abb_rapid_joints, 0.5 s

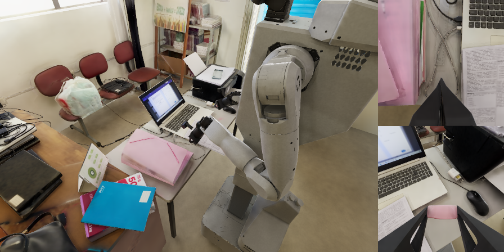R joints 30 -7 1 121 -31 -38 -38, 398 -295 137, 66 -30 -69, -41 -91 0, 58. L joints -20 5 -22 -113 41 54 -53, 385 82 81, 45 5 -89, 10 -99 0, 0. Camera -76 785 939, 42 -62 -66, -82 -57 1
T_ROB_R: MoveAbsJ [29.8,-7.0,1.1,121.4,-30.8,-38.3,-38.3], vmax, fine, tool0;
T_ROB_R: g_MoveTo 58.2;
T_ROB_L: MoveAbsJ [-20.3,4.7,-22.3,-113.2,41.3,54.0,-52.6], vmax, fine, tool0;
T_ROB_L: g_MoveTo 0.0;

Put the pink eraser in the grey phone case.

T_ROB_R: MoveAbsJ [28.0,-20.1,-7.1,129.4,-41.8,-49.7,-31.1], vmax, fine, tool0;
T_ROB_R: g_MoveTo 17.3;
T_ROB_L: MoveAbsJ [-20.2,5.0,-21.9,-113.3,41.5,54.1,-52.3], vmax, fine, tool0;
